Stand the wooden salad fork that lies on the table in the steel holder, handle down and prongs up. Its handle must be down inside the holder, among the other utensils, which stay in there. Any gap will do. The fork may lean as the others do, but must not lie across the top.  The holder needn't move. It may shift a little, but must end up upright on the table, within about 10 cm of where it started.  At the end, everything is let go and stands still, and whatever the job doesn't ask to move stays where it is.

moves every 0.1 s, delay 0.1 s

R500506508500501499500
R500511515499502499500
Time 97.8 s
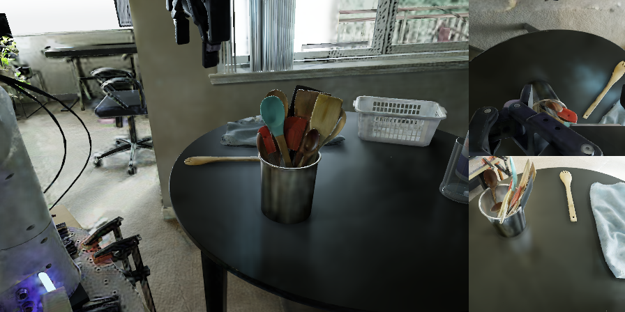C527 R483518380490596524448474582088e375460329

R501520527499504497500
R501525537499506496500
R500529542499507496500
R499522532499506497500
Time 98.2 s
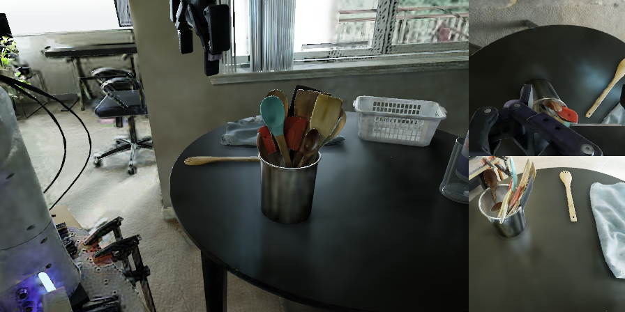C527 R483524386493597523450477583088e375460330

R500522532499506497500
R501523533500507497500
R501527539500507496500
R500523532500506497500
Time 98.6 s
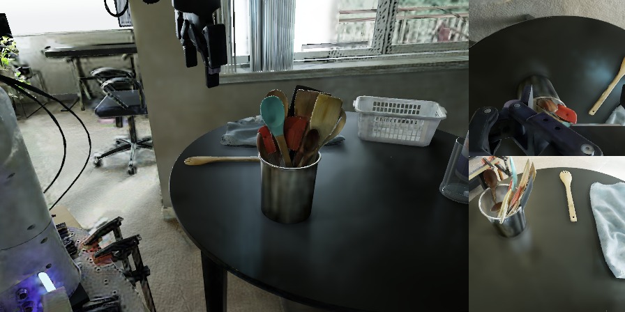C527 R483531395497598522454480586088e376459331

R500524533499506497495
R501525534500507497495
R501528539500507496500
R500523532500506497500
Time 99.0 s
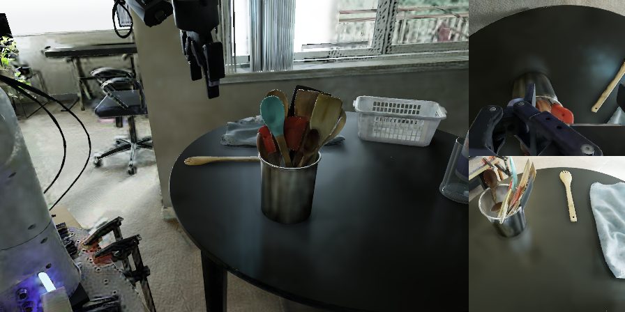C527 R483537403501598520457482589082e377458333

R500524533499506498500
R501525534499507497500
R501528539500507497500
R501523532500506497500
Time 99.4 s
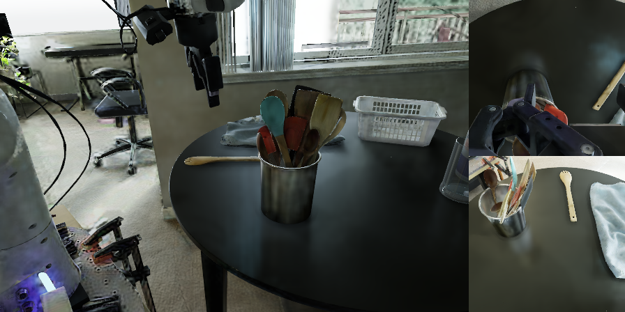C527 R483546414506598519462485591083e381455338

R500525533500506498495
R501525534499507497495
R501528539499507497500
R501524532500506498500
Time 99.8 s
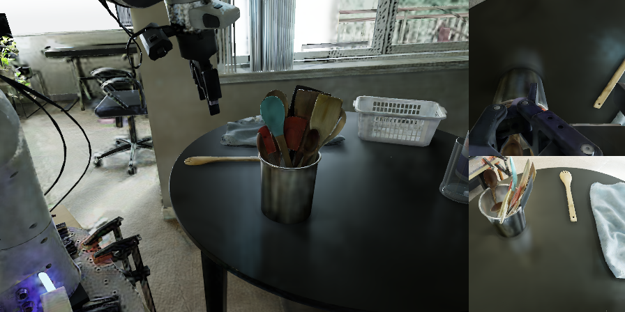C527 R483553423510598517466487593077e386453343

R501525533500506498500
R502526535500507497500
R502528539499507497500
R502523533499506497500
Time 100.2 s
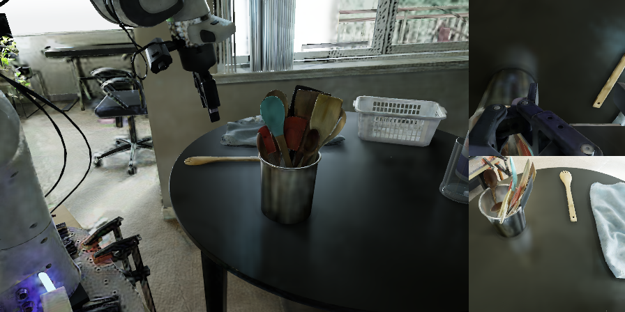C527 R483560432514598516471489595078e392451350

R504523533498506497495
R507523535498506496495
R508525539498507496500
R508521533498505497500
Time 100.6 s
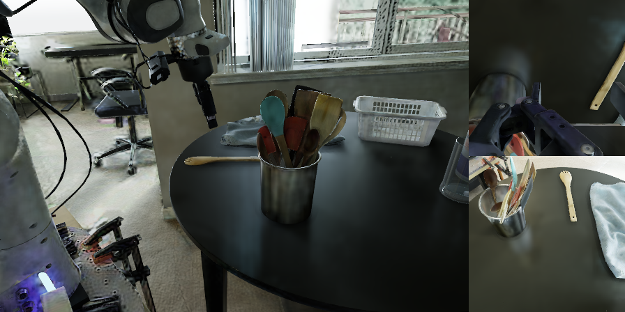C527 R482568441518597514476491597072e398450358

R508523535498505497500
R510524537498506497500
R509526542499507496500
R508521535499506497500
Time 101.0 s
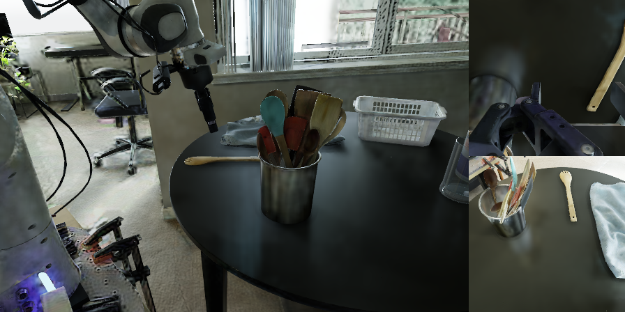C527 R482575450522597510481494598073e406450366

R508523537500506498493
R508524539499506497493
R509526543499507496495
R507521537500505498500
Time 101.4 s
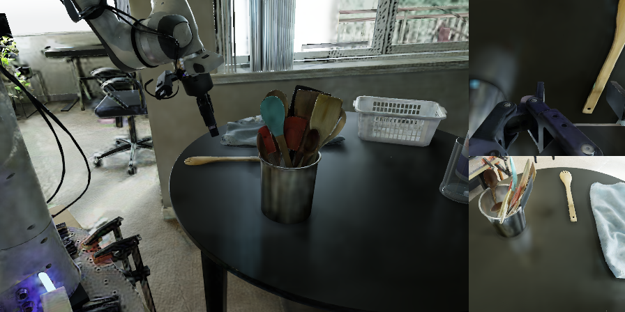C527 R482582460525596507486496599065e415452374

R506524539500506498500
R506525541499506498500
R505527544498507496500
R505522536498506497500
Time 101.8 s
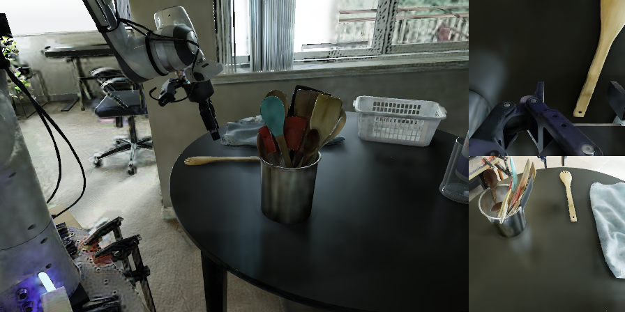C527 R482589470528596506491496600066e424456382

R507524533498506497500
R509523529498506497500
R510522526497505496500
R509520524497505496500
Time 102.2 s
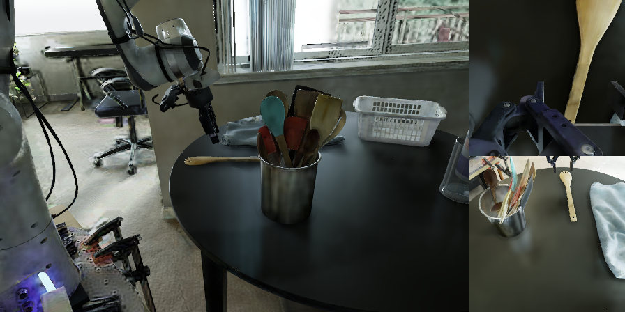C527 R482596479530595504496497600066e431461390

R508517521497504497500
R508512516498503497500
R509509512498503497500
R509508508498503497500
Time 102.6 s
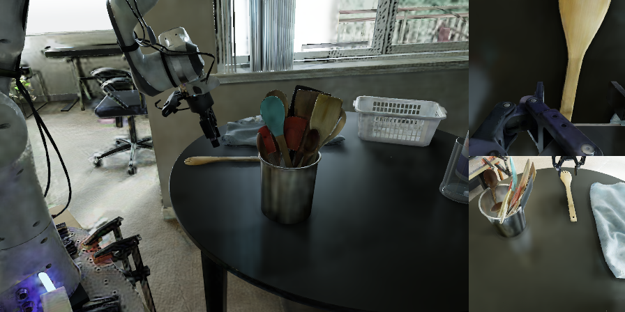C527 R482601484531595502499498600066e434466396

R508507506498503497500
R507508506498502497500
R506508506498502497500
R506508506498502497500
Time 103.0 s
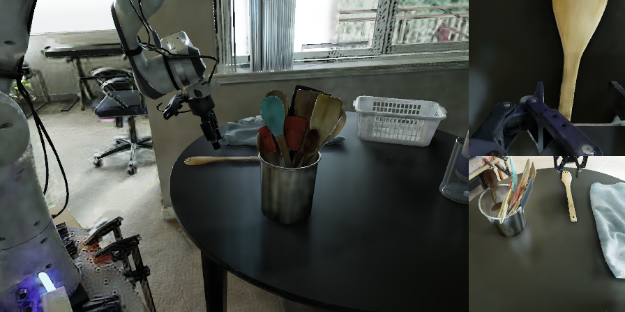C527 R482604485532595501501499600066e435468399

R506505504498502497500
R506502503499501497500
R507500502499501497500
R507498502499501497500
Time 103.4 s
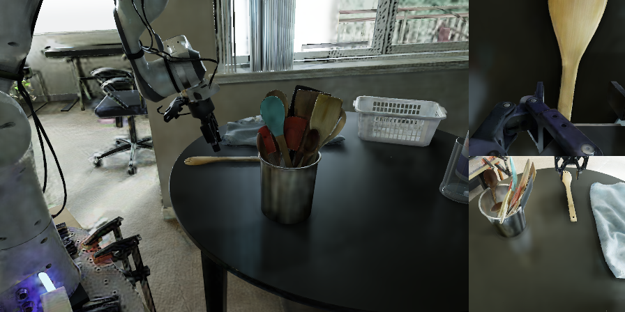C527 R482606486532595500502499600066e436469400

R506498502
R506498502
R504499501
R503499501
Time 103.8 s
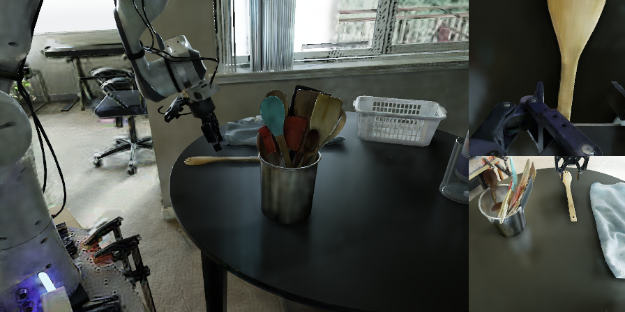C527 R483606486534594500502499600066e436469401

hold
hold
hold
hold
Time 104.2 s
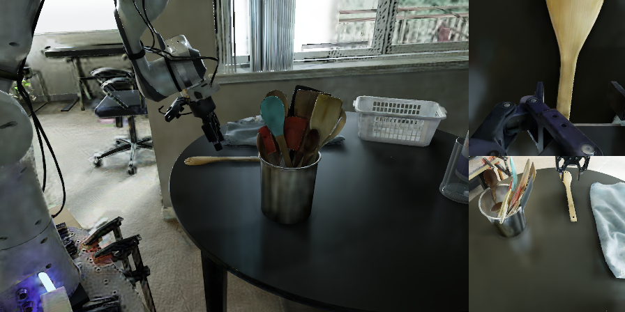C527 R484605487535594499502500600066e436470401

hold
R499507499
R499513498
R499521499
R499524500
R499524502
R499518504
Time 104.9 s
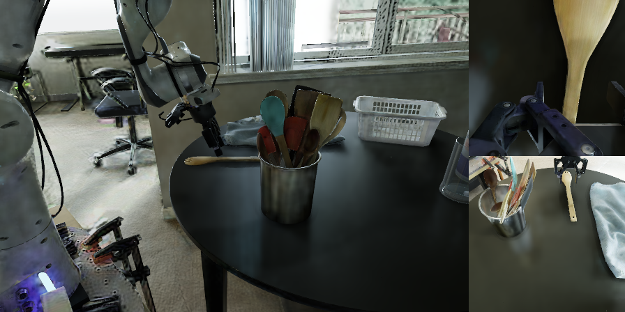C527 R484611485535594497503502600066e437472403

R500515505
R500511506
R499510506
R499510506
